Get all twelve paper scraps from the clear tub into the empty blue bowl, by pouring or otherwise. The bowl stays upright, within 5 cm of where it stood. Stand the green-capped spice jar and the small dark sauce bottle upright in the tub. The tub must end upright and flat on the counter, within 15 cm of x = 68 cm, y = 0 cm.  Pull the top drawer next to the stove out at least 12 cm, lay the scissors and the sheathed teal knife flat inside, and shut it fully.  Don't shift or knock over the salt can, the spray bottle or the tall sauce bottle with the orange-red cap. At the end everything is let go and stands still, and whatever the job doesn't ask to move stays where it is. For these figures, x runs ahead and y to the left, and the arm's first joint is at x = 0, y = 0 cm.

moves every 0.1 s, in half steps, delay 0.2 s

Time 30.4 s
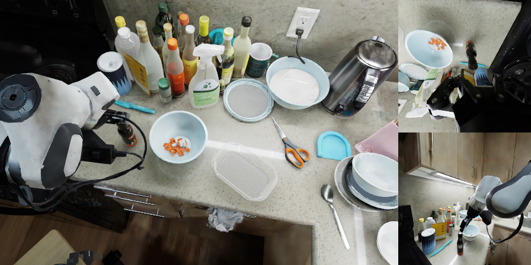C562 R444656338505591541401500510058e428540213

R501584548
R501568548
R504554547503506503500
R505534541504506502500
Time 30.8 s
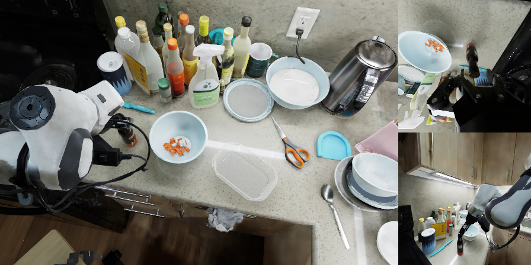C562 R444666340505591541400501509058e430542221

R503520534504506502500
R501512529
R498508525
R496508524503504503460
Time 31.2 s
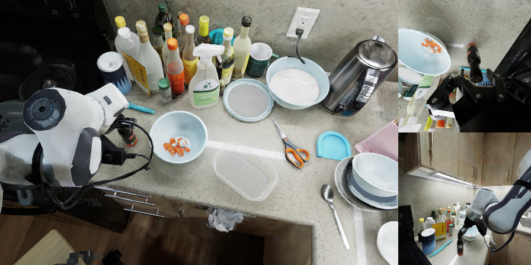C562 R444670342505591541400501509058e432545226

R497508523501504503460
R498510521501504503460
R498508514502502501460
R501506509500502500464
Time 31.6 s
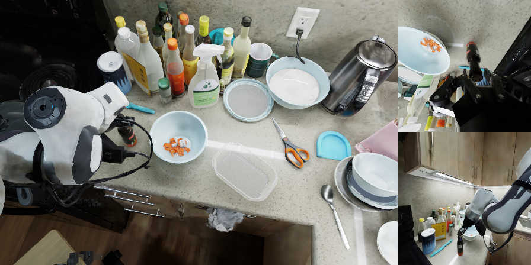C562 R444670344505591541401500511036e432545227

R500506500500500500466
R500506496498500499466
R500506494497500501466
R500506494
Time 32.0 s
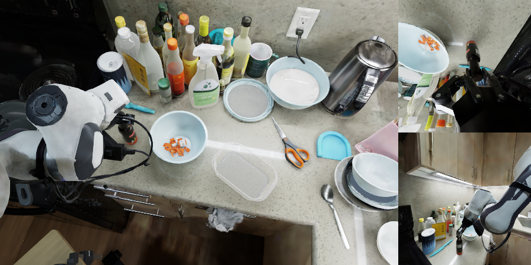C562 R444670346505590542401500511034e433546229

R500506494
R500506494
R500506494
R500492494
R500480494
R500456494
R498432495
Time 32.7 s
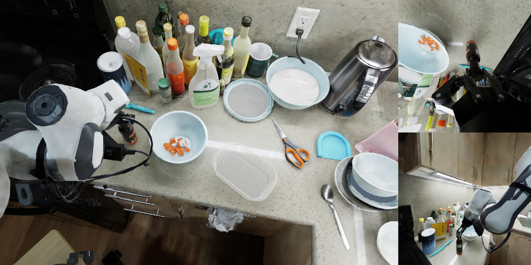C562 R444670346505590542401500512034e433546229

R498408495
R499388497
R499402497503496497490
R500422494504496495490
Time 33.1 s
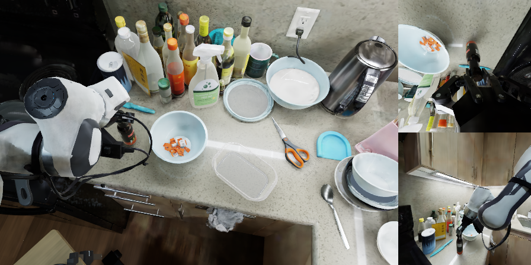C562 R444667346504591540401499513034e432545227

R499446493503496497490
R499462491
R499466491
R499466491
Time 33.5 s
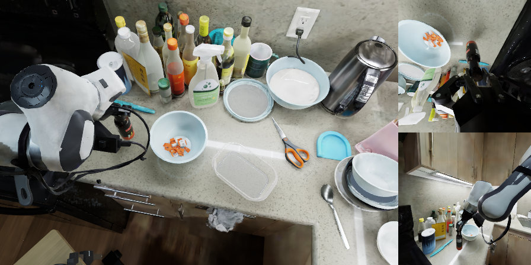C562 R444660347504591541401499513034e431543222

R499468491
R499474491
R499486491
R500498494
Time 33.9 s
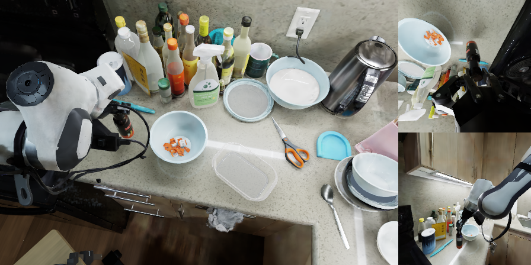C562 R444657346504591542401500512034e430542220

R502504496
R500506500
R500504504
R500502506
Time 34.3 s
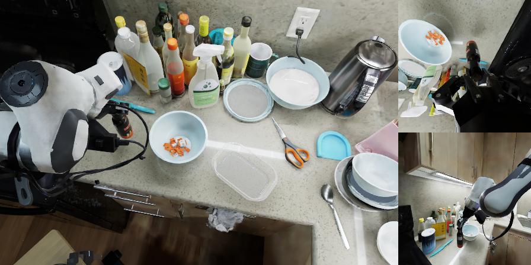C562 R444656345505591542401500511034e429542218

R500502506
R500502506
R500502506
R500502506
R500502506
R512486503
R522470498
R544448492
R563430483500502500490
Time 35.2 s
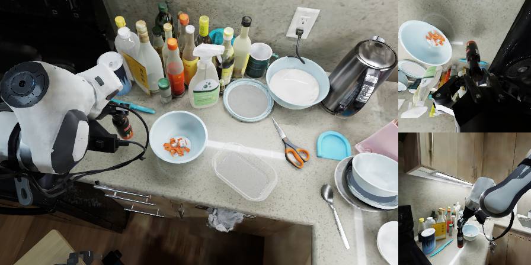C562 R444656345505591542401500511034e429542218

R576426473498504499490
R583428467
R584442464498506499490
R585454462500506500490
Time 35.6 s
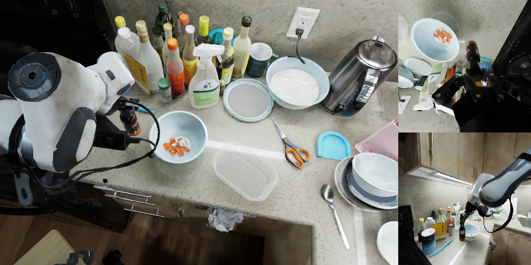C562 R453648344505590543401499513034e429541214

R587470463500508500490
R588480461497508501490
R589488459497508501490
R589492459497508501490
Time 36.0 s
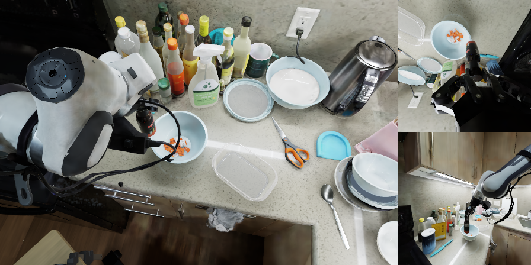C562 R467642340507590543401500517034e429540209

R588494461499508502490
R586496460499510502490
R586496460499510502490
R586498460499510502490
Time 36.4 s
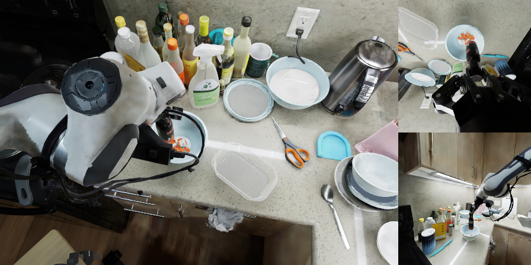C562 R480642335509590543402500522034e431540208

R586498460499508502490
R588500461499508502490
R590504462499508502490
R589506463497508501490
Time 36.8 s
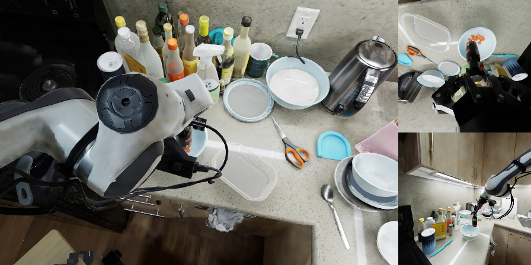C562 R494642329512590543404500527034e433540208

R590510466497506501490
R591514469499506502490
R592518471
R592522471499504502490
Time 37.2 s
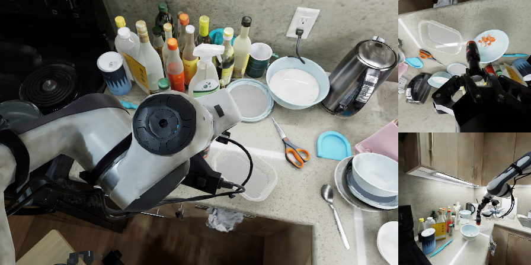C562 R506643322514590542405500531034e435540208

R592526471
R592528471
R591532473499502502490
R593534474
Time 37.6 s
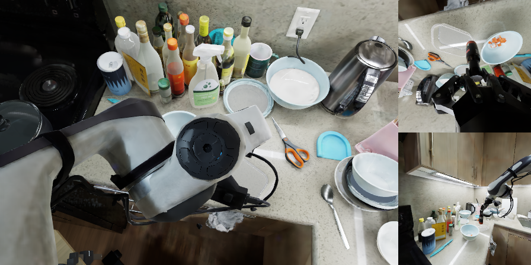C562 R519646316515589542406500534034e438541211

R591538475
R591540475497502501490
R588544476
R585548477
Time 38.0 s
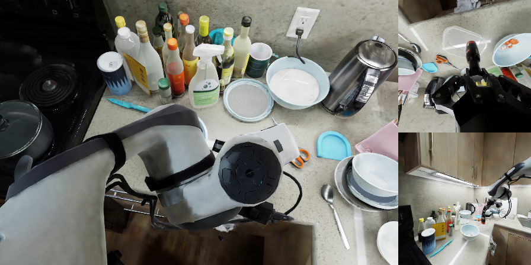C562 R531651311515589542406499535034e443542215

R564536488
R551538491
R541540495
R530530500
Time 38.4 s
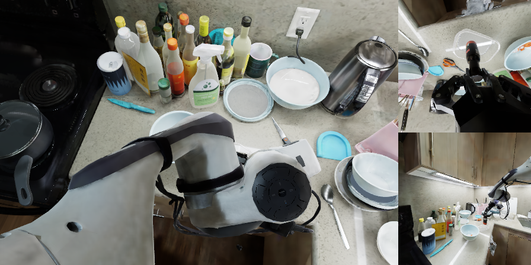C562 R542657307516590541407500536034e448545219

R523532503
R517532505
R513532505
R513530505
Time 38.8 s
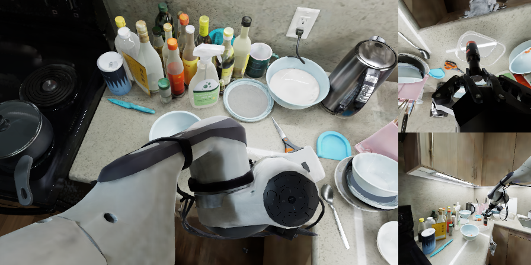C562 R545662306515590541407499536034e451547223

R515522506
R517518505
R517518505
R517518505
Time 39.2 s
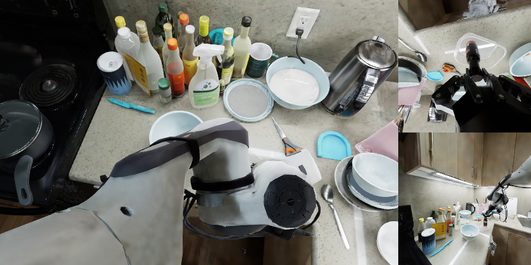C562 R544667306513590541406498535034e453549224

R518520503
R518516503
R518510503
R516508502
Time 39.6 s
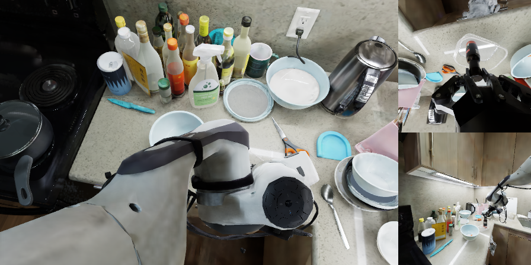C562 R544669306513590541406498535034e454549226

R516508502
R514508502
R513508501
R509508499
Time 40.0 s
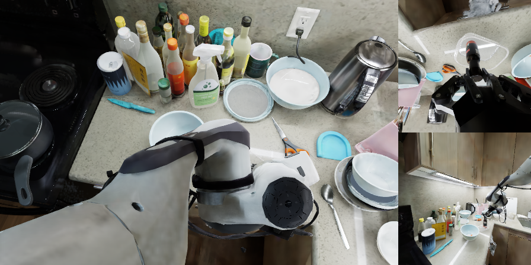C562 R545669306514590541406498535034e455550226

R505508498
R503508497
R500508496
R500508496
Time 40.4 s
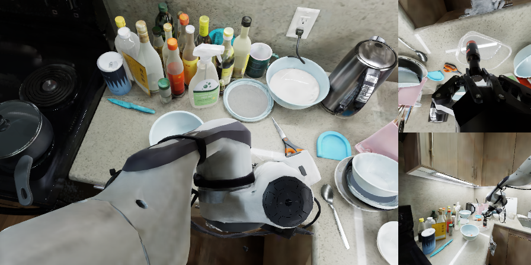C562 R546669307515590542407499536034e455550227

R498508495
R498508495
R498508495
R498508495
R498508495
R498508495
R498508495499500502516
R498508495499500502516
R498508495499500502516
R496504498499500502511
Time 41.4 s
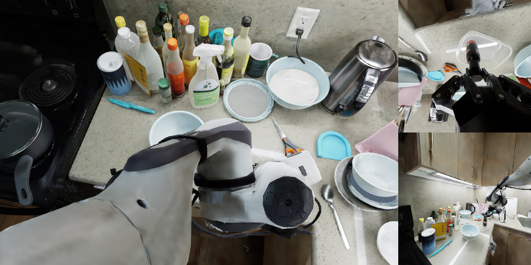C562 R547670307515590542407499536037e455550227

R498490506
R498478510
R498478510
R496480505
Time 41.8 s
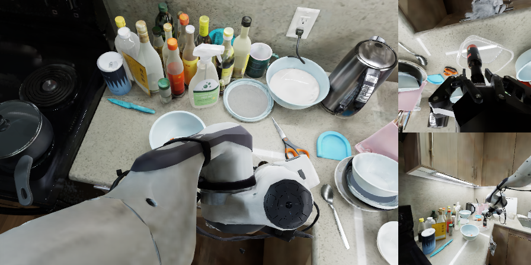C562 R547673305514590540407499536050e456551228

R493486501
R492492499
R492498499
R491502496
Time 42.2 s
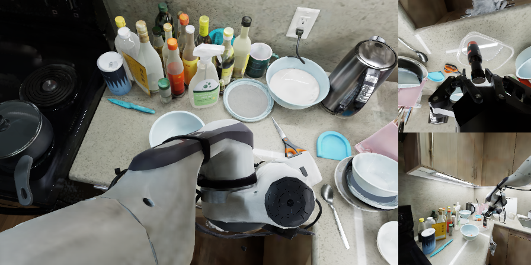C562 R547670307515590541407500535050e456551227

R489486491
R487468484
R487448479
R486436472
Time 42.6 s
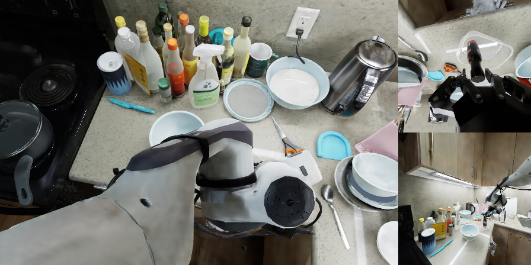C562 R547669307515590542406500535050e455550226

R477432477
R467434486499498502500
R451444508499496502500
R437454526499492502500
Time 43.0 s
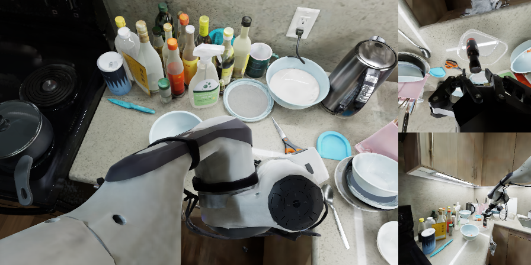C562 R546659306515589543406499535050e451547221

R431468541497492501500
R429478551497490501500
R429488555497490501500
R430492558499492502500
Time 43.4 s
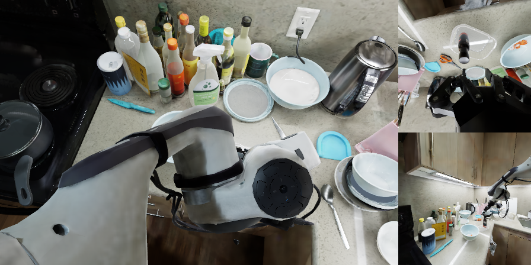C562 R536652312514589544405499531050e446544218

R435498557500492500500
R437500558498492499500
R440502560499492497500
R441502562500492496500
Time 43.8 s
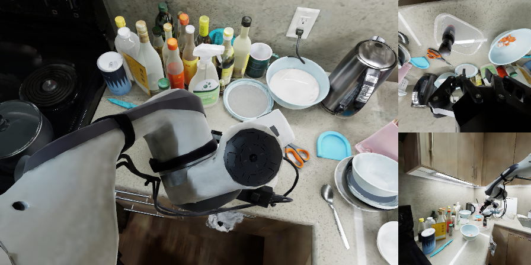C562 R525651322510588546403497526050e444544219

R444504566500494496500
R446506566500494496500
R448510567500494494506
R449514570502494494506
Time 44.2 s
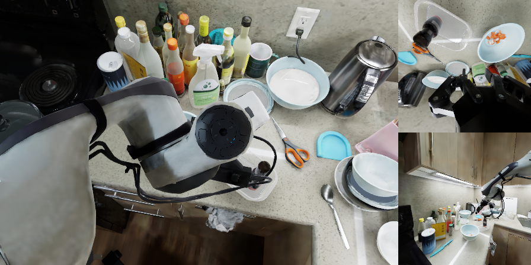C562 R515651330507588546402497521050e442544220

R450520572502496494507
R450524572500496496500
R451524575500496496500
R452522579500496496500
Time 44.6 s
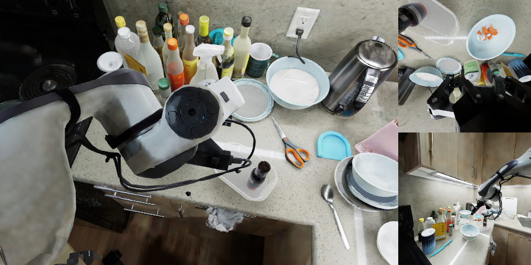C562 R504651339506588548401497516057e441544222

R453520582502496494500
R452520584502496494500
R452522584502496494506
R451524586502496496506
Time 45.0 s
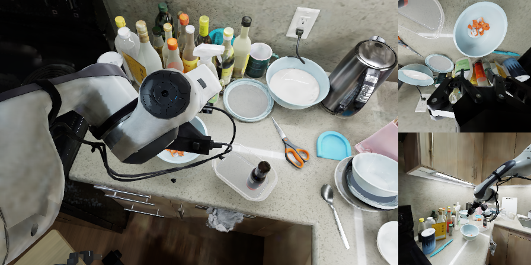C562 R493653347504588548401498513058e440546226

R453524587502496496505
R454526589
R456530590502498494500
R459534589502498494500
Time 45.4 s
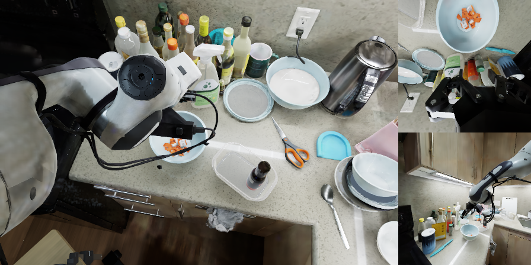C562 R483655357503587548400498509065e439548231

R476530572
R487534566502498496500
R496534561
R499532558
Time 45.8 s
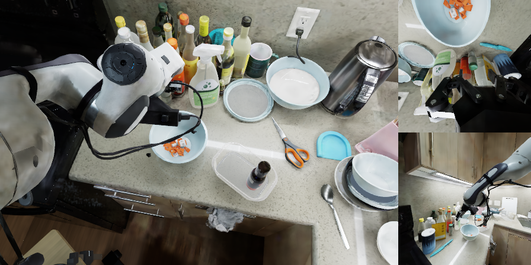C562 R473658366502587549400499507065e438551238

R498532556
R501532548
R506530542
R511530537
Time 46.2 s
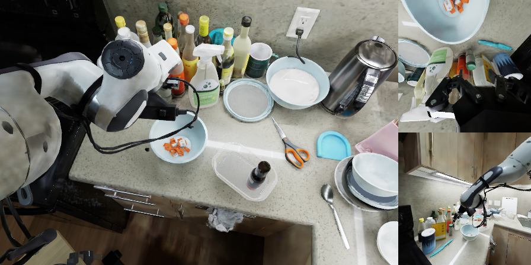C562 R472661371502587549400499506065e438554242

R513528536
R513528536
R511528535
R510524532
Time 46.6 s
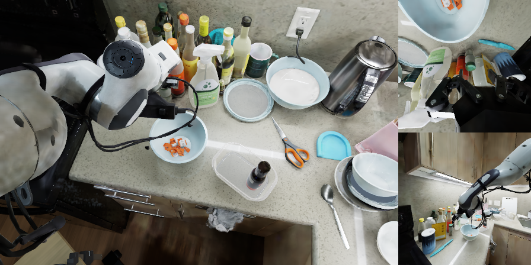C562 R471664373502587548400499506065e438556244

R510520528
R509516525
R510512524
R510510522
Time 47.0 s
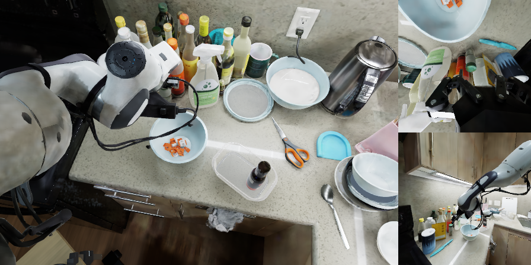C562 R471666374502587548400499506064e439557246

R510510522
R508512518
R505510513
R503506508
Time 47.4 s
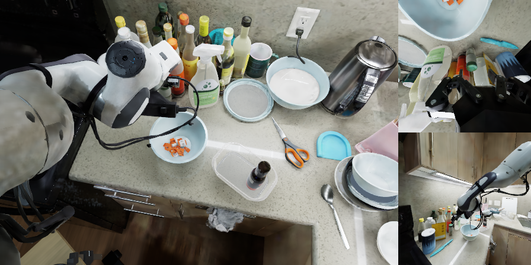C562 R472666376503587549400500506064e439558247

hold
hold
R499496497
R500496496
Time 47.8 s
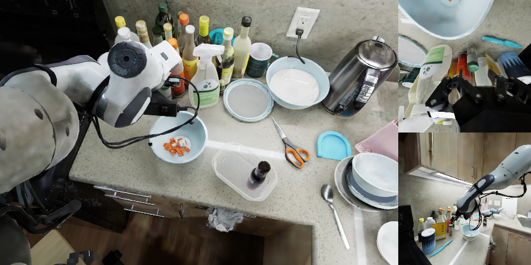C562 R473668378504587549400500507064e439560249

R500498496
R500498496
R500498496
R500498496
R500498496
R500498496
R497508501504502500500
R497520507507504499500
R496534516509506499500
R493550523508508501500
R494562530508508501500
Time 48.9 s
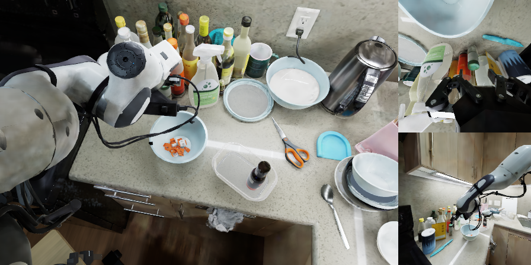C562 R473668379505586551400501508064e439561250

R498566536506506502500
R502562542506504502500
R506556548506504502500
R508544544506504502500
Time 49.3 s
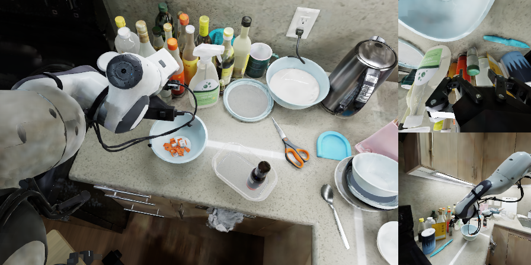C562 R472675380507585552400502510064e440564253

R505538539505504504500
R504526532
R503516525
R502508520
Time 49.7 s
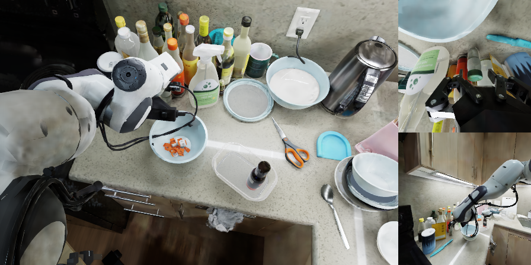C562 R473681384507585553401502511064e441569258

R502506516
R501506513503502503460
R500508511502500501460
R501506507502500501460
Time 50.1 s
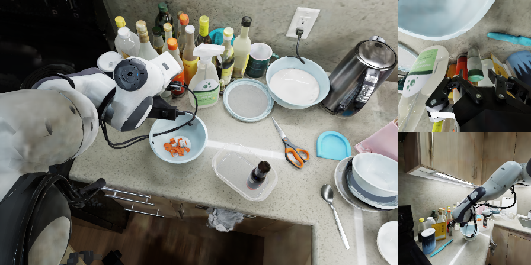C562 R473682386507584553401501511063e441571259

R503504503500498500460
R502502501500498500460
R501502498501498498460
R500502496499498497460
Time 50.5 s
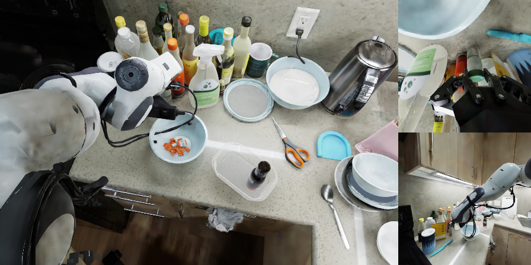C562 R473682387506584554401499513042e441572260

R500502496499498497460
R500502496
R500502496
R500502496
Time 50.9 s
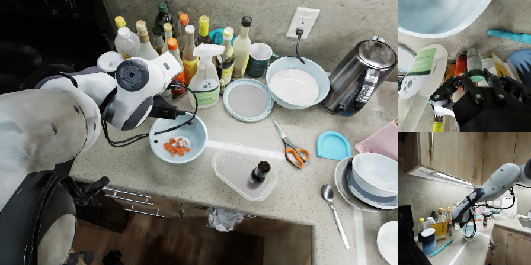C562 R473682387506584554401500512042e441572260

R500502496
R499488493
R498472488
R498452484
R496430479
R494410472
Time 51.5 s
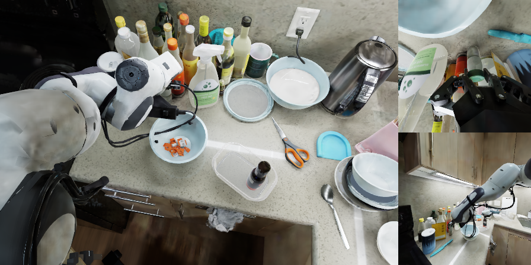C562 R473682387507584554401500511042e441572259

R491398464
R489418463
R490442466496502505490
R492466468494502504490
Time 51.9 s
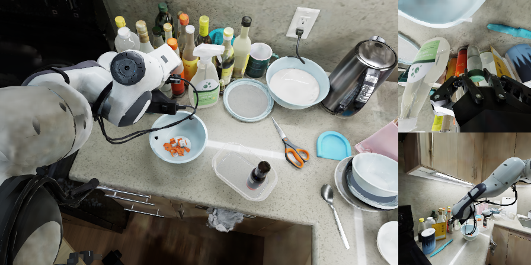C562 R473672387508582556401502511042e440568256

R492482473494502504490
R493486475494502504490
R493484480496502505490
R494482482
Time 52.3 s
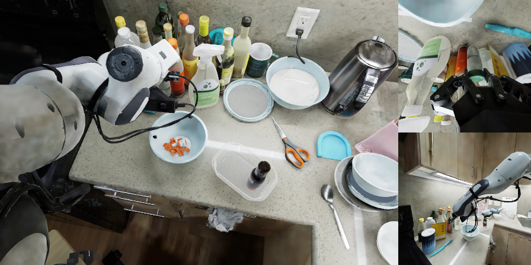C562 R473670386507583556401502510042e439565254

R496482488
R498490490
R500496496
hold
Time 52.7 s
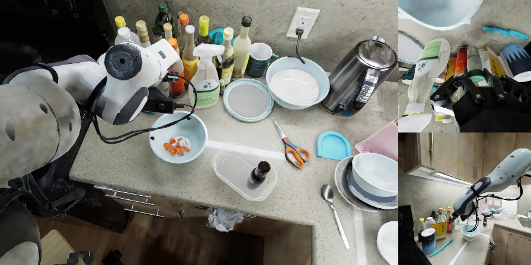C562 R472667383506584555401500511042e439563252

R503506503
R502506505
R504504506
R504502506
